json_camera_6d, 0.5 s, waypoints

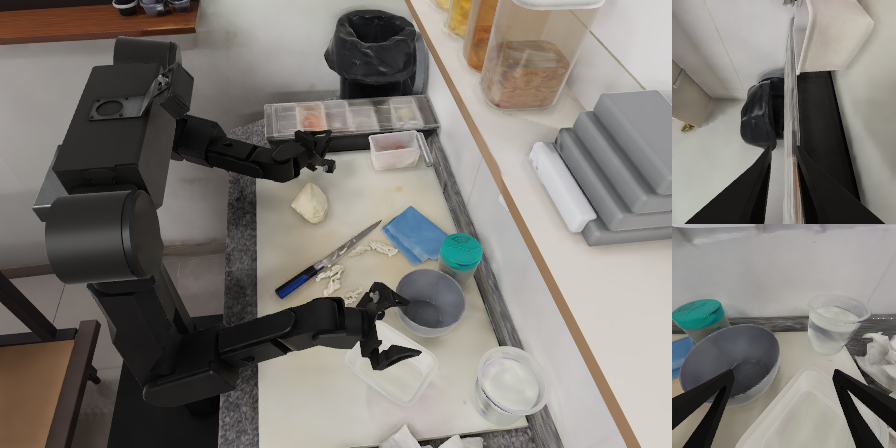R 136 192 866, 94 13 31, 10 77 -63, 100. L -22 -236 1262, 68 -54 50, 2 70 72, 25. Camera 922, 0 -64 -77
{"right": {"position": [0.136, 0.192, 0.866], "rotation": [0.321, -0.621, -0.715, 0.103, 0.773, -0.625], "gripper": 0.100}, "left": {"position": [-0.022, -0.236, 1.262], "rotation": [0.733, 0.477, -0.486, 0.021, 0.697, 0.717], "gripper": 0.025}}

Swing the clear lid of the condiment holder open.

{"right": {"position": [0.136, 0.194, 0.866], "rotation": [0.320, -0.621, -0.715, 0.104, 0.773, -0.626], "gripper": 0.100}, "left": {"position": [-0.024, -0.250, 1.288], "rotation": [0.744, 0.472, -0.473, 0.003, 0.705, 0.709], "gripper": 0.025}}
